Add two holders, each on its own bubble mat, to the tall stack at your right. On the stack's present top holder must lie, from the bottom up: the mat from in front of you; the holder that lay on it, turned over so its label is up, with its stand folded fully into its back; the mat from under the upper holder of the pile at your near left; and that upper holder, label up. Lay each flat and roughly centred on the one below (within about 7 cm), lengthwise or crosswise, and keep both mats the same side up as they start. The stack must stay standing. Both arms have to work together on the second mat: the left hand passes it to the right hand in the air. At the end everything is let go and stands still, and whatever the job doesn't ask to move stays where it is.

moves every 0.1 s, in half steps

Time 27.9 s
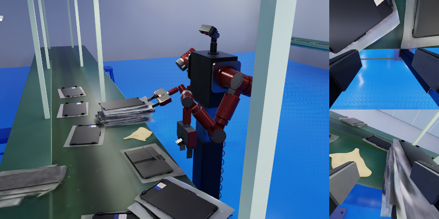C520 R468688800414538466454470584078e593655848 L527685590500600500465500594078e569664604

R508504495494500498500 L489502511
R514506490491500496500 L480502520
R531514480480500490500 L458504544499498502500
R546520468469498486500e528474489 L437506564499496504500
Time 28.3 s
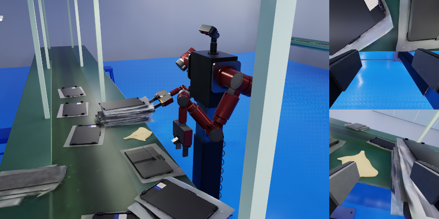C520 R473690795416537461452483586078e596652846 L520686597499600500464500593078e565664608

R559526462463498484492e535468481 L422508582499496504493
R567530457458498482492 L412510591499496504493
R570532456456498479493 L411508595499498504494
R570534456456498479495 L411508595499498504500
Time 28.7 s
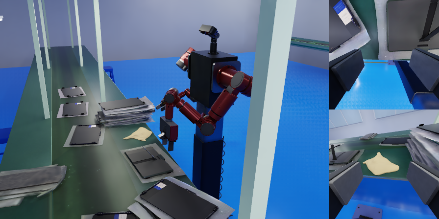C520 R488696785422533447450518585067e602646842 L501689616496600498460500592070e556659619

R566534454457498477494 L412508593499496504495
R561534452459498478495 L412506593499496504495
R553534450460496476495e498506493 L412508591499498504494
R547536449461496473500 L416510588499496504500
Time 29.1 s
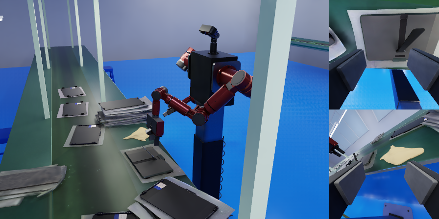C520 R501703774429527435455554572059e603646841 L481692636493600497457500590063e547649630

R534536449463496473495 L429518574
R529536447464494471495 L439528560
R523536449466492472495 L459522540
R521534450468494473500 L479510522
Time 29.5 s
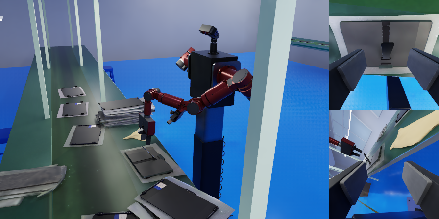C520 R507711763437523425468580551052e597652843 L470697647492600497456500590062e541638636

R513524464477496481500 L490506509
R506514479487496489500 Le495494485
R502506490495498496500 Le497498486
L498500493
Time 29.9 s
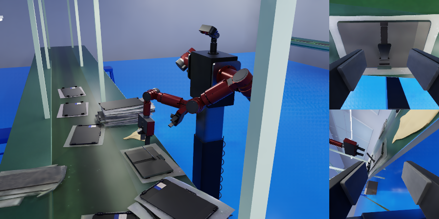C520 R509714759441521422474586543052e594656843 L469698648493600497456500590062e540636636

hold
hold
hold
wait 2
L498506499
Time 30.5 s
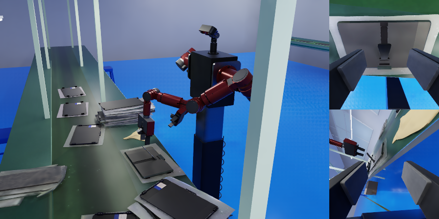C520 R509714759441521422474586543052e594656843 L469698648492600497456500590062e540636636

L498514499
L499530502498500499493
L499544502498500499493
L500554500500500500488
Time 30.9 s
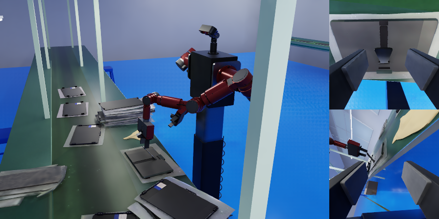C520 R509714759441521422474586543052e594656843 L468705648492600496456500590053e540636636

L499562497500500500489e498498495
L501536498500500500478
L500506494498500499480
L500502500500500500477
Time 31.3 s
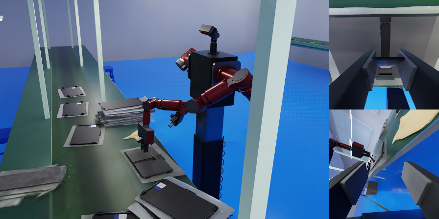C520 R509714759441521422474586543052e594656843 L468712648492600496456500590029e540636636

L500498500500500500481
L500500500500500500483
L500500500500500500483
L500500500500500500483
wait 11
R494500493502498501500 L504498501499500504490
R489500485506496502500 L507494503496500509490
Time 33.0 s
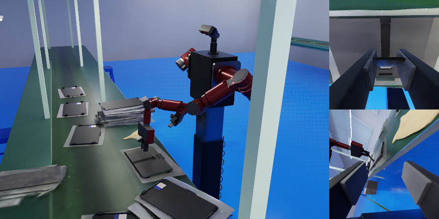C520 R508714758441522422473585544052e592657843 L468710648489599495457500590028e542640635

R472498462515490510491 L516494508491500518490
R454498440522484515491 L522490510488500527490
R437494423529480519490 L529482515486500531490
R429494411535476522492 L531470514484500530490
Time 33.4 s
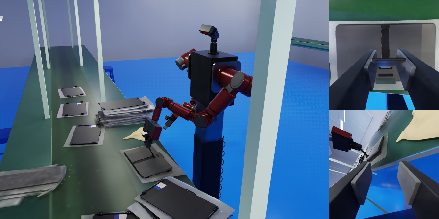C520 R498716744449533421458571557038e579666842 L472705650468593484456500590028e552657632

R425490405534476523489 L522442498492504516490
R425490405535474526491 L512418479
R425490405535474526490 L511432438501510503490
R422492406535474526492 L517458404501518503490
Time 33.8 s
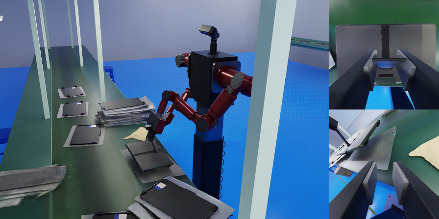C520 R482716724457548423437545563022e543678838 L477691641463592486463500593028e555660626

R421490404535474526489 L524472385500516500490
R419488403535474526491 L525472383500516500490
R422486402535474526492 L524472381497516501490
R422486402533476525494 L524474381497516501490
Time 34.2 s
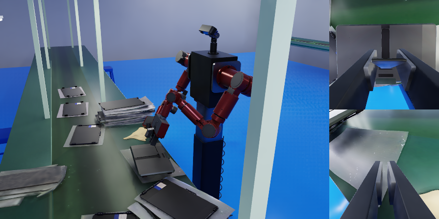C520 R466717704462562431419514557006e510674819 L482685617462592491476500597028e561660607

R429502405527480519493 L525474381500518500490e531492428
R438518408522484515495 L525472381500518500490e530486432
R458538429511492511500 L525472388499514502490
R476552446 L524474391497514501490
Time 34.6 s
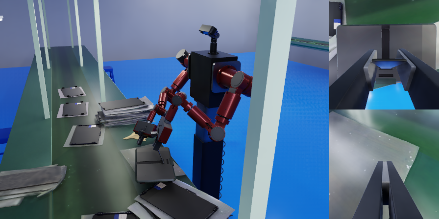C520 R455724687462567436414499551000e500665798 L488680593461592497491499600028e567657593

R492544476 L516482423498510499490
R500520494 L510486450500504500490
R502510501 L504494478
L500498494
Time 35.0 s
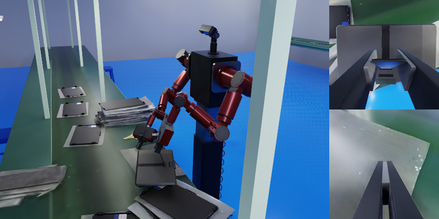C520 R454728685462567436414499550000e503665793 L489678584460592498494500600028e570655587

hold
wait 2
R500502500
R500504500
R500504500
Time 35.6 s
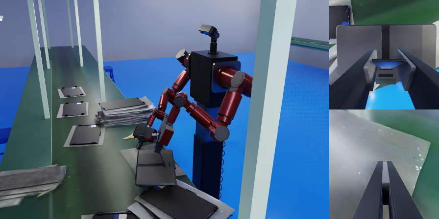C520 R454729685462567436414499551000e503665793 L489677584460592498494500600028e570655587

R500504500
R500506500
R501506498
R501504498
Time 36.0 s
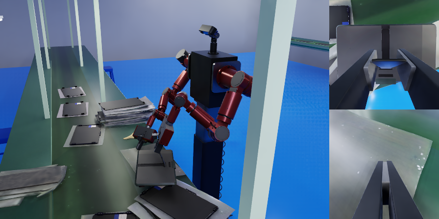C520 R454730685462567436414499551000e504665792 L489677584460592498494500600028e570655587

R500504500
R500506500
R500506500
R500504500
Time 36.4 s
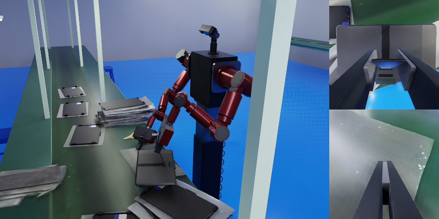C520 R454730685462567436414499551000e504665792 L489677584460592498494500600028e570655587

R500500500
hold
R500500500
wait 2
R501502503
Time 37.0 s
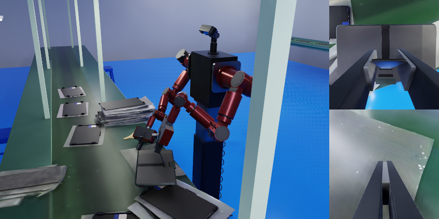C520 R454730685462567436414499550000e504665792 L489677584460592498494500600028e570655587

R503504503
R509504510
R514504514
R527506525
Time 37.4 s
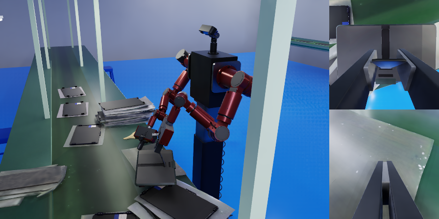C520 R457730687462566436414499550000e505667795 L489677584460592498494500600028e570655587

R540504534
R543506540
R543506540
R541506539
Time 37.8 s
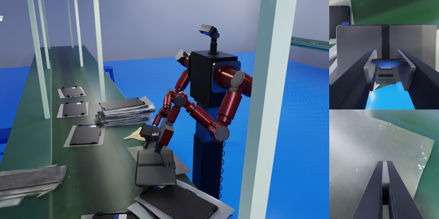C520 R466730695462566436414499550000e509672805 L489677584460592498494500600028e570655587

R541506539
R543506540
R543506538
R534506530
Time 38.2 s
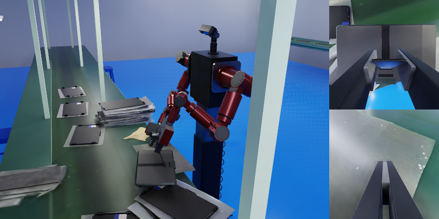C520 R474730702462566436414499550000e514676813 L489677584460592498494500600028e570655587

R525504524
R512504513
R503504503
hold
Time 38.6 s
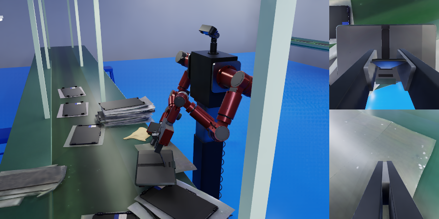C520 R477731704462566436414499550000e516677816 L489677584460592498494500600028e570655587

hold
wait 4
R501488503
R501474503
R525468518488508493514
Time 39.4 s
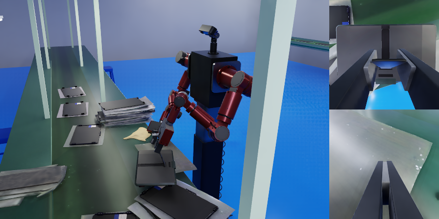C520 R478727705462566435414501552005e519677819 L489677584460592498494500600028e570655587

R552468539477516487508
R583486563467524479506
R601494577459530474508
R599508589460526464512
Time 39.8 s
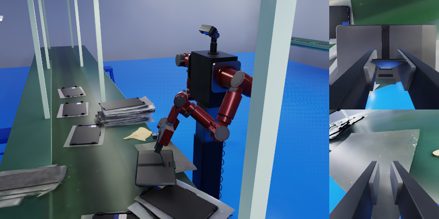C520 R495721718459552425428531561020e542679835 L489677584460592498494500600028e570655587

R588512591461522457509
R544520598460506442509
R511530602455490427508
R478528609454484429510
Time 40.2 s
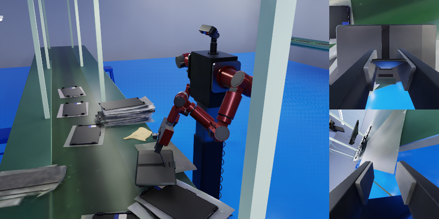C520 R504724737482536409458581540036e549672855 L489677584460592498494500600028e570655587

R472534607457480428508
R473522567478488462500
R477522528486492475500
R493520512474488460500
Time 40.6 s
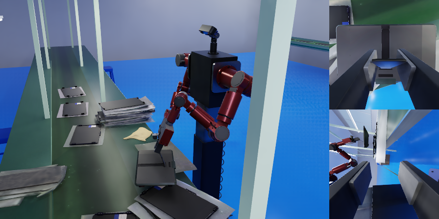C520 R501729750502517401488598517041e532670858 L489677584460592498494500600028e570655587

R495524468487494478500
R506522423498500495500
R510510433
R506504455
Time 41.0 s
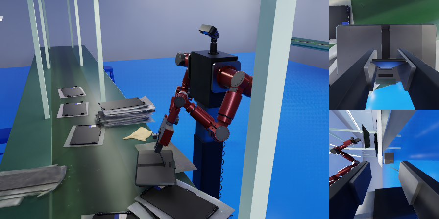C520 R502733738504513401495599513041e529675846 L489677584460592498494500600028e570655587

R504502478
R502498494
hold
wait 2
R498500493
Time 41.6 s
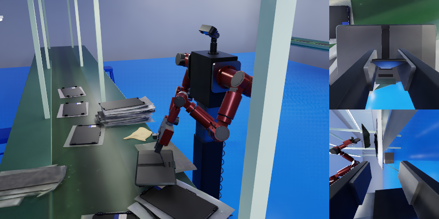C520 R502733736504513401495599513041e529676844 L489677584460592498494500600028e570655587

R499500485
R504500467
R504500455
R504496444500500500493
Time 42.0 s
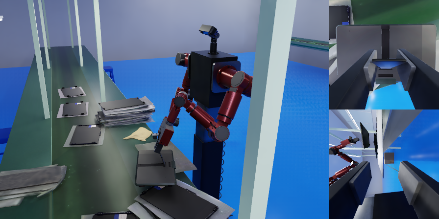C520 R502734729504514401495599514038e528677840 L489677584460592498494500600028e570655587

R503496435500500500493
R502496460498500499485
R503496486498500499486
R501500498500500500483
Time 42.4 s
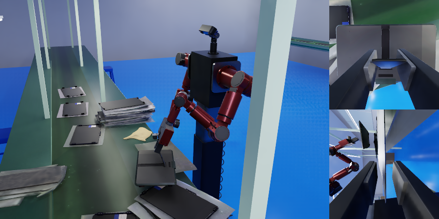C520 R503733722504513401495599513017e528679835 L489677584460592498494500600028e570655587

R500500500499500502486
hold
hold
hold
hold
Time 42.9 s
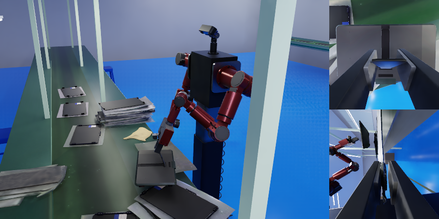C520 R503733722504513401494599513009e528679835 L489677584460592498494500600028e570655587

R500500500500500500491
R500500500500500500491
R500500500500500500492
R500500500500500500492
R500500500500500500492
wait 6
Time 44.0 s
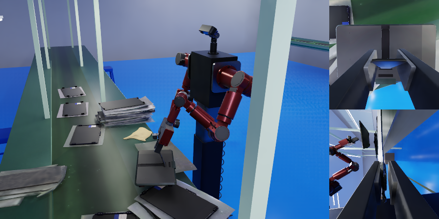C520 R503733722504513401494599513009e528678835 L489677584460592498494500600028e570655587

R500486500496500499492
R497472501494500498492
R497440503488500493492
R494412504480500490492
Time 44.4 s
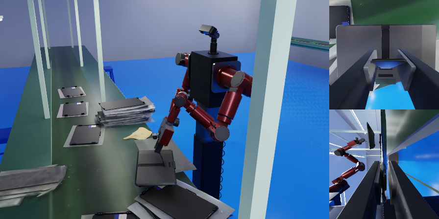C520 R502723722504505400498600505009e528678838 L489677584460592498494500600028e570655587

R493394508476500491492 L503502510
R492380510474500490492 L506504519500502500490
R492376510474500490492 L506508534500504500490
R492376510472500489492 L508510546500504500490
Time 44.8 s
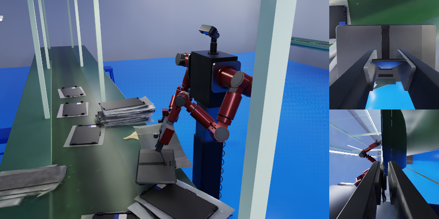C520 R501696724504484401506599484009e529676845 L491678589460592498496500600028e570657589

R482380514474504490492 L511510551500506500490
R474384518478508492492 L509510550500506500490
R463388525481512493492 L510510548500506500490
R453394529482516496492 L511510549e498522533
